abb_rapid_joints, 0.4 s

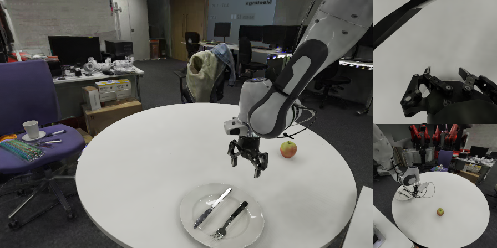R joints -15 21 8 -138 -8 159 -89, 485 -50 56, -1 0 -100, -100 1 1, 87. Camera 179 568 566, 63 -64 -43, -72 -70 0
MoveAbsJ [-15.3,20.8,8.2,-138.2,-8.5,159.0,-89.1], vmax, fine, tool0;
g_MoveTo 87.0;

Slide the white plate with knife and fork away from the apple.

MoveAbsJ [-18.8,20.7,9.3,-129.9,-6.5,150.9,-94.0], vmax, fine, tool0;
g_MoveTo 87.4;
